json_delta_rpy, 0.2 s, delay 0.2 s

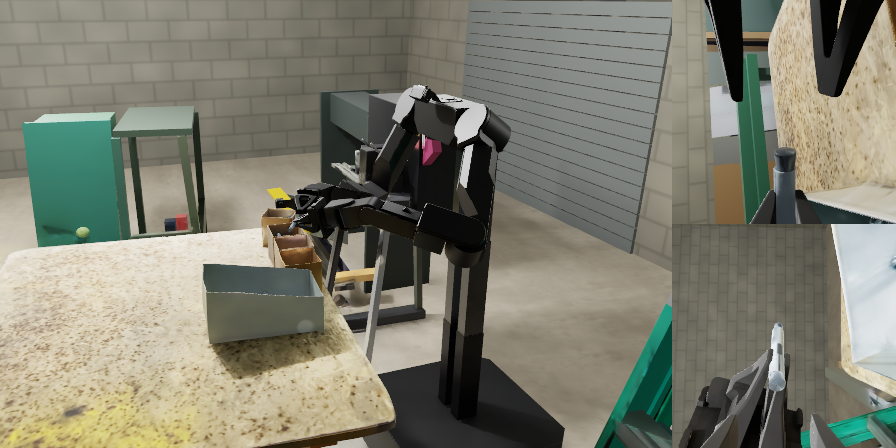R 503 63 228, 51 86 -1, 0 -1 -100, 34. L 532 121 228, 70 -66 -28, -26 13 -96, 8. Camera 988 1687 817, -32 -88 -34, -94 34 0

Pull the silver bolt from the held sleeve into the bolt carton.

{"right": {"position": {"x": 8.7, "y": 8.2, "z": -2.3}, "rotation": {"roll": -0.1, "pitch": 0.1, "yaw": -0.1}, "grip": 0.35}, "left": {"grip": 0.00}}
